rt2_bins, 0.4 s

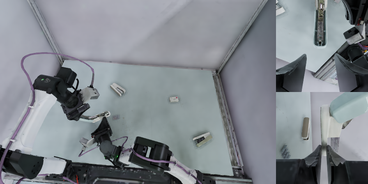R 264 162 102, 86 52 -2, 2 1 100, 9. L 229 264 233, 12 -21 -97, -82 -57 2, 50. Camera -84 -28 938, 54 2 -84, 7 -100 2

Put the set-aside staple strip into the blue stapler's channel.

0 128 128 128 128 128 128 255 130 155 116 106 106 180 108
